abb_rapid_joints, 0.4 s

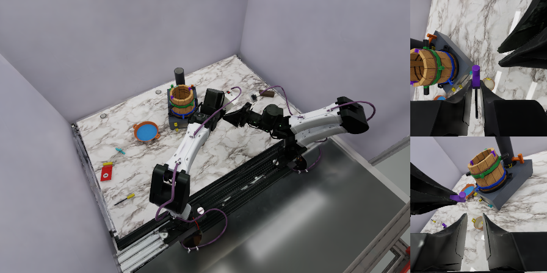R joints 46 54 14 43 18 27, 255 -89 197, 88 47 4, 43 -76 -48, 29. L joints -53 86 76 -28 -1 28, 279 -21 221, 50 -62 -61, -87 -31 -39, 14. Camera -183 311 940, 45 -29 -85, -54 -84 0
T_ROB_R: MoveAbsJ [46.2,53.6,13.5,43.1,18.2,27.3], vmax, fine, tool0;
T_ROB_R: g_MoveTo 28.7;
T_ROB_L: MoveAbsJ [-53.2,86.0,75.9,-27.6,-1.4,28.4], vmax, fine, tool0;
T_ROB_L: g_MoveTo 13.7;

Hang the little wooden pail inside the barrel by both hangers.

T_ROB_R: MoveAbsJ [48.9,64.4,9.7,66.5,19.0,31.4], vmax, fine, tool0;
T_ROB_R: g_MoveTo 27.3;
T_ROB_L: g_MoveTo 0.0;
